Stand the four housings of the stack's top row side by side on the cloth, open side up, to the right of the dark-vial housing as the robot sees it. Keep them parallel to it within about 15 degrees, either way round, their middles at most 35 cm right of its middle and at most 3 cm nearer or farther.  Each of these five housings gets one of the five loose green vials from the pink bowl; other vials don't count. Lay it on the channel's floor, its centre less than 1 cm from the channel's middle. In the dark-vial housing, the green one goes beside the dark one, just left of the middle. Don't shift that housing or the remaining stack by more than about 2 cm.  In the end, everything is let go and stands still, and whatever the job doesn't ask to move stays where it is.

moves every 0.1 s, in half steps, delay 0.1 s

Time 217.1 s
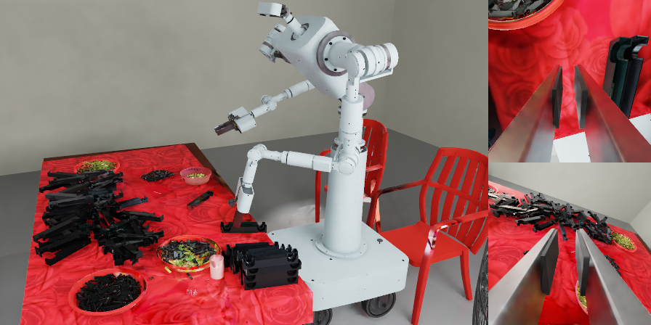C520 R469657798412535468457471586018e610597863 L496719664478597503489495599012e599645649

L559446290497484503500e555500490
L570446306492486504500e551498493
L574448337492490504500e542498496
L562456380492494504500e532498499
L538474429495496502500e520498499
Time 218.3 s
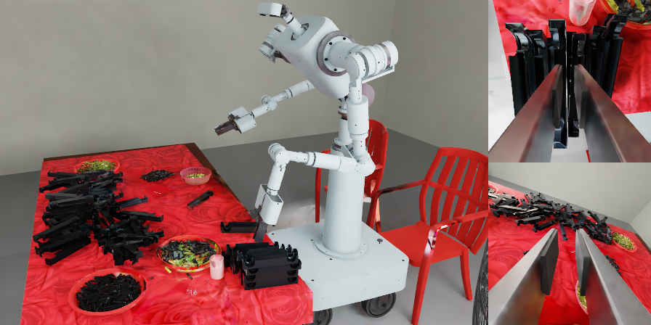C520 R469657798412535468457471586018e610597863 L515703610475597494478500597012e614645646

L505520498e519502464
L505522498e520502456
L504522495
L503520497
L502520501
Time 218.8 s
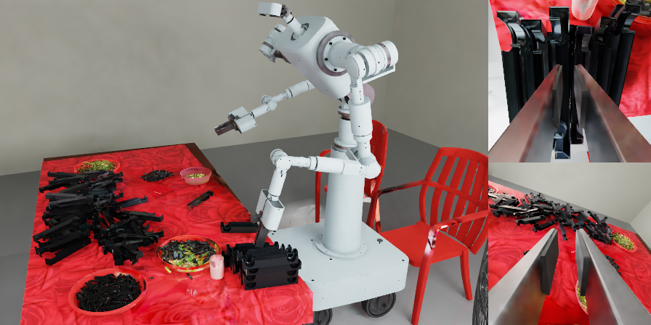C520 R469657798412535468457471586018e610597863 L516708609475597494478500597012e617645641

L502522501e508500477
L502522501e510500472
L501520498
L500514500
L500510500
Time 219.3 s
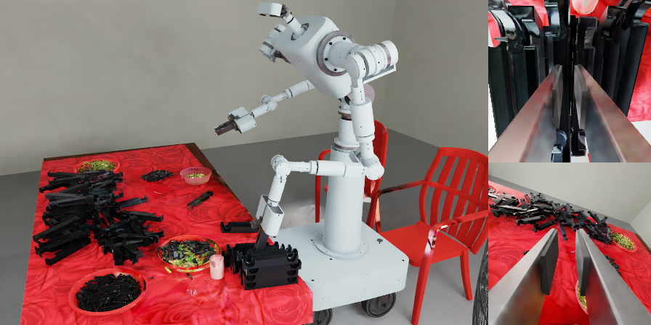C520 R469657798412535468457471586018e610597863 L516714609475597494478500597012e619645638

L501504498498500499495
L503500499498500499495
L502500501500500500495
L500502500501500498495e502500490
Le500500489
